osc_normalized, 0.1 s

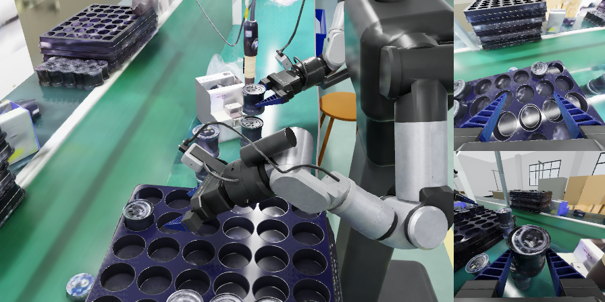R 309 -191 206, 85 49 -17, 50 -87 0, 63. L 446 319 220, 80 -22 -56, -28 -96 -3, 103. Camera 295 987 838, 6 -82 -57, -100 -8 0

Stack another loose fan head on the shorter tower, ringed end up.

[-0.003, -0.001, -0.004, 0.001, 0.005, -0.003, 0.58, 0.000, 0.000, 0.000, 0.000, 0.000, 0.000, -1.00]
